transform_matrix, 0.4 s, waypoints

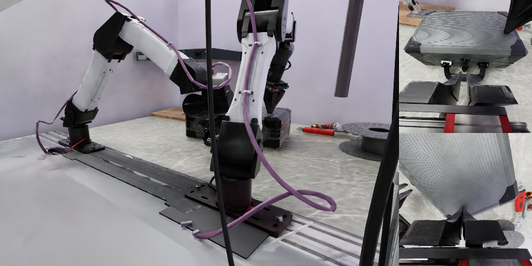R 424 -155 116, 9 38 -92, 96 -28 -2, 0. L 271 -72 77, 93 22 -28, 24 -97 2, 15. Camera -373 -551 264, 73 64 -26, 66 -75 -1
right matrix: 0.264 0.960 0.094 0.424 0.884 -0.279 0.375 -0.155 0.387 -0.016 -0.922 0.116; gripper: 0.000
left matrix: 0.266 0.236 0.934 0.271 0.080 -0.972 0.223 -0.072 0.961 0.015 -0.278 0.077; gripper: 0.015

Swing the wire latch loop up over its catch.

right matrix: 0.269 0.960 0.084 0.422 0.889 -0.281 0.361 -0.157 0.370 -0.022 -0.929 0.110; gripper: 0.001
left matrix: 0.285 0.238 0.929 0.278 0.077 -0.971 0.225 -0.070 0.955 0.007 -0.295 0.072
